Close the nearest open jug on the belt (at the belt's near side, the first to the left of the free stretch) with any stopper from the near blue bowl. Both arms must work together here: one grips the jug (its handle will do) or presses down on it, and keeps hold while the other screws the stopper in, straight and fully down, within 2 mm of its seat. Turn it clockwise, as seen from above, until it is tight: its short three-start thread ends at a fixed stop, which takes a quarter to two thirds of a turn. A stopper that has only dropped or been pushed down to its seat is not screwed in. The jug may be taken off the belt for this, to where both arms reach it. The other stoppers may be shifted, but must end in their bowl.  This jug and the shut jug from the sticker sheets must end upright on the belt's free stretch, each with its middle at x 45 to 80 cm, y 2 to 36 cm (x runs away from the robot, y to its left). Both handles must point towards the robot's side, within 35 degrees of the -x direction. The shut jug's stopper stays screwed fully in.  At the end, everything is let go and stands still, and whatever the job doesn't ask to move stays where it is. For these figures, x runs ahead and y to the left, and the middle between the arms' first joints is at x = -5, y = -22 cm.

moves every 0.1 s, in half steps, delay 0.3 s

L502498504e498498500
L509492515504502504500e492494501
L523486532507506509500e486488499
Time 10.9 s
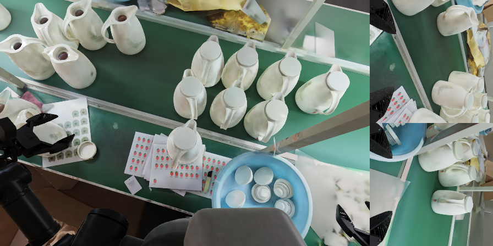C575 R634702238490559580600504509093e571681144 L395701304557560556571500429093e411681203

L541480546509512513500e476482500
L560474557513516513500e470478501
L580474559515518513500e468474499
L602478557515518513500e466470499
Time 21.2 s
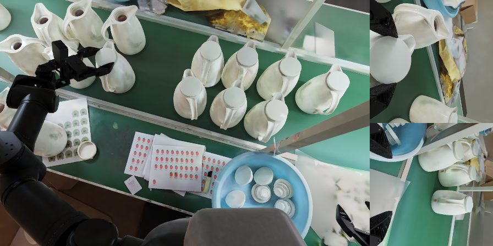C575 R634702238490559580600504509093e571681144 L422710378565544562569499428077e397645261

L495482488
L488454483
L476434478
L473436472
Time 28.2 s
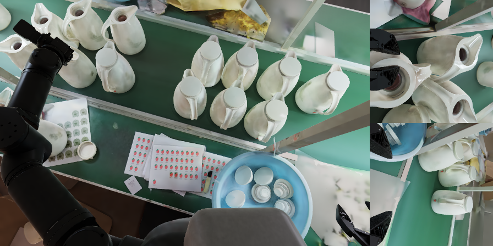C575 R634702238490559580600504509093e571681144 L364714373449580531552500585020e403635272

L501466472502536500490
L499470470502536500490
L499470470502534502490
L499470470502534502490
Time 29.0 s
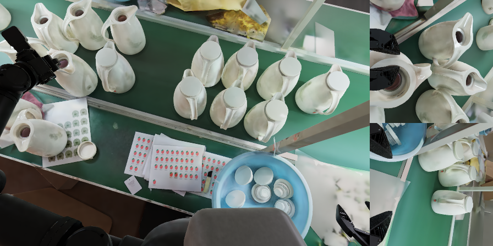C575 R634702238490559580600504509093e571681144 L367705362468581549584500554020e387625252

L502464478504534502490
L502464478504534500490
L502464476504534500490
L500462478504534500490
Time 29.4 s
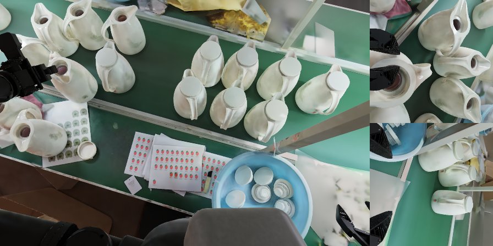C575 R634702238490559580600504509093e571681144 L369701356482581555595500531020e383620243

L502464476504534500490
L504464476504532500490
L504466474504534502490
L504468476504534502490
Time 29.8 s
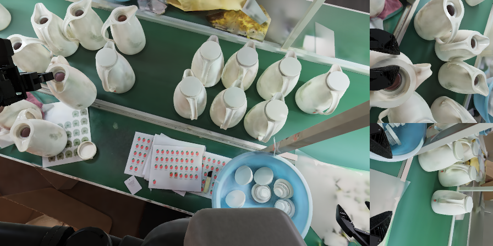C575 R634702238490559580600504509093e571681144 L370697350498581559600499505020e381617236

L502470480504528500490
L502472482504524500490
L499478494504514502490
L496484502
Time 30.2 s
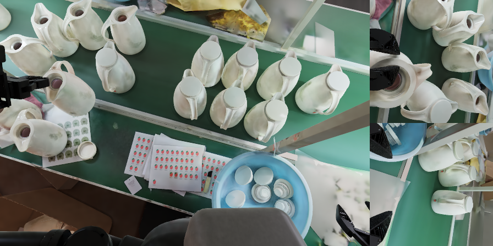C575 R634702238490559580600504509093e571681144 L372693343512581558598499480020e380614230

L501488508
L501488508
L499488508
L499488508
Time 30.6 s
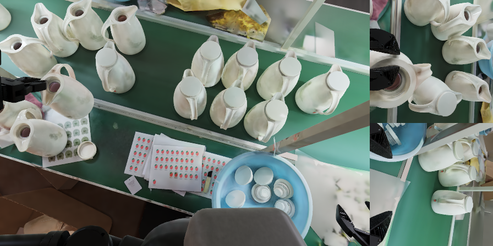C575 R634702238490559580600504509093e571681144 L372691341517581557596499472020e379612228

L499490506
L498494504
L498496502
hold
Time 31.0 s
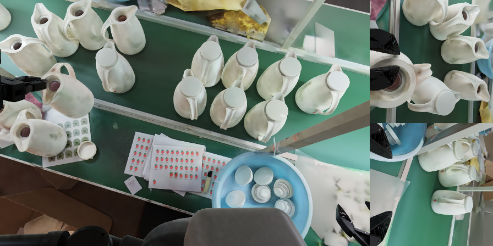C575 R634702238490559580600504509093e571681144 L372690341517580557596500472020e379612228

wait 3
L508500499500504500490e500502500
L530504495502518500490e499508494
L563512484502538500490e497516486
L591522467502552500490e496522480
L610528451500562500490e496528476
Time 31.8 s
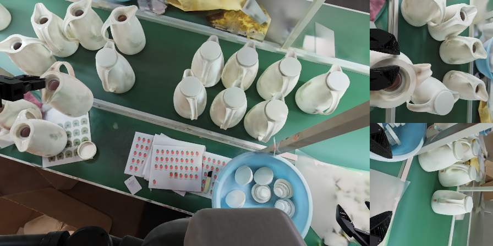C575 R634702238490559580600504509093e571681144 L373689342518579558595501469020e379613227

L616534435496566500490e498532478
L610536429494562501490e498532482
L590530433494552501490e499528486
L556522455496532500490e499518490
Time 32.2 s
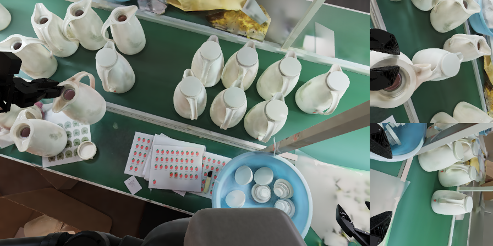C575 R634702238490559580600504509093e571681144 L390693335538579548576502435020e379617224

L524512480498512500490e500508496
L507506493
L504504496
L502504496
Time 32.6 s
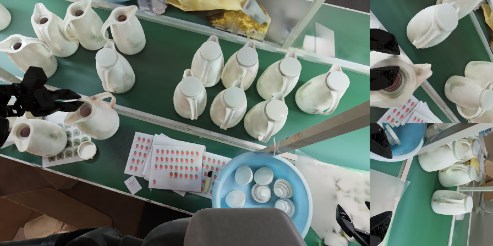C575 R634702238490559580600504509093e571681144 L405697325549581532553501415020e378622221

L502504496
L502504496
hold
hold
hold
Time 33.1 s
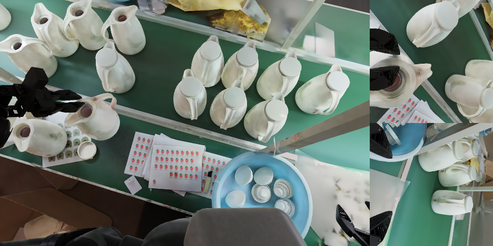C575 R634702238490559580600504509093e571681144 L405697324550581531553501415020e378622221

hold
L514502503500504500490e501502508
L555506511500516498490e503506528
L614512519501532494490e505510556
L670514518503548494490e512510579
L705516505503560494490e519508599
